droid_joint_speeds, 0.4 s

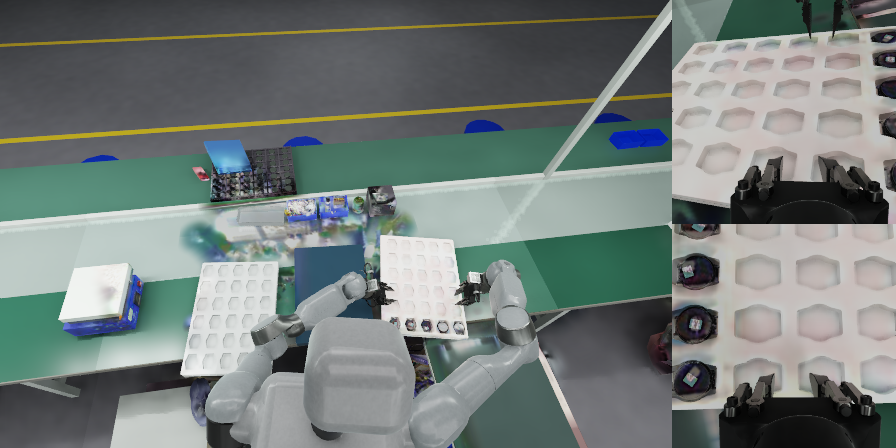R joints 20 37 -98 40 34 22 -57, 534 -516 44, 7 21 -98, 100 -1 7, 42. L joints 18 -92 33 -53 -3 24 33, 535 -251 41, 24 -68 -70, -97 -17 -17, 42. Camera -83 1 1450, 57 1 -82, 5 -100 3

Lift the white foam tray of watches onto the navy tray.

[-0.12, 0.07, 0.02, -0.13, 0.04, 0.06, 0.03, 1.00, -0.08, 0.00, 0.26, 0.11, -0.30, -0.11, -0.20, 1.00]
